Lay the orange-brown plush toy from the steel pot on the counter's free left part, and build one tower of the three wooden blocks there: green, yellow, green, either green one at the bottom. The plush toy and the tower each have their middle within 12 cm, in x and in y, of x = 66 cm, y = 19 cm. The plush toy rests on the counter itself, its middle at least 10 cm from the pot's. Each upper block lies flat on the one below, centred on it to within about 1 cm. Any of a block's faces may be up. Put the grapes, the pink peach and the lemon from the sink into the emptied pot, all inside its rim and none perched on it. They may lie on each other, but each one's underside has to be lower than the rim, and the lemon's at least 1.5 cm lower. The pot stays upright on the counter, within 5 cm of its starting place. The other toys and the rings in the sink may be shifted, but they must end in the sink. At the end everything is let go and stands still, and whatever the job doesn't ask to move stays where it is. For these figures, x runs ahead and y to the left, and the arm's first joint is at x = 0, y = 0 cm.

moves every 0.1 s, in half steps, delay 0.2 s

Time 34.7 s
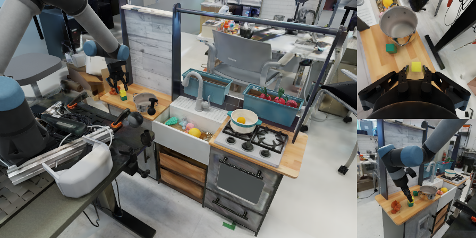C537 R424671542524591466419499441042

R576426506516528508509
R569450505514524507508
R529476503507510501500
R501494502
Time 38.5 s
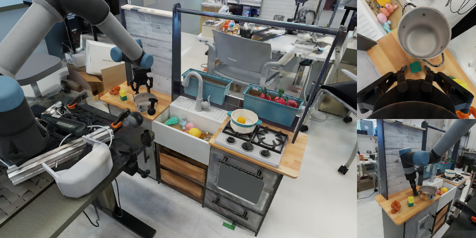C537 R454681542511596474409500459051

R500508496500498500460
R501504497500498500460
R499502498500498500460
R500502500500500500466
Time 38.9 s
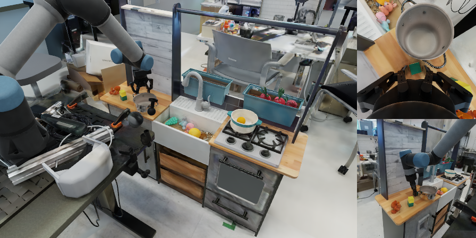C537 R454682542512596474409500458034

R499502498500500500472
R500500500500500500472
R500500500500500500472
hold
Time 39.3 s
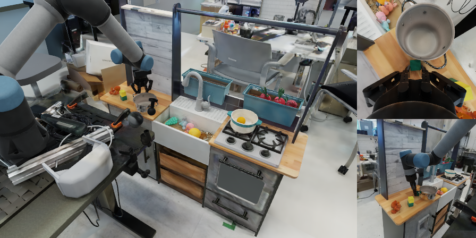C537 R454682542511596474409500458029

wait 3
R497482510
R493466520
R470428516
R448404506
R456424498
R481464501
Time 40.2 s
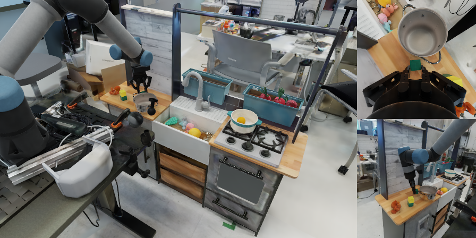C537 R450673543511596473409499458029

R499496503
R499496503
R499496503
R499496503
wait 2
R484472502
R441408498
R388334485
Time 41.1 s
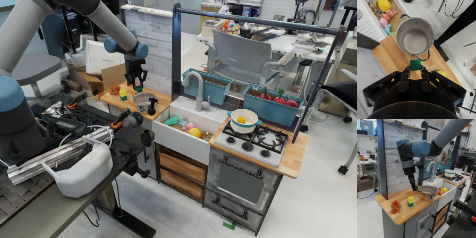C537 R446665543511596474409499458028

R353292467
R355306451
R394366456
R448440473
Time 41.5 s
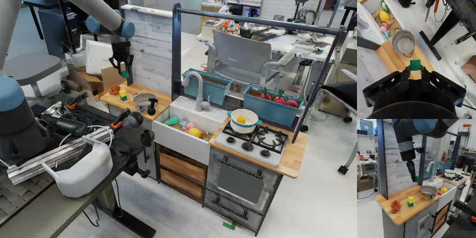C537 R424635539512596474409500458028

R486488493
hold
hold
hold
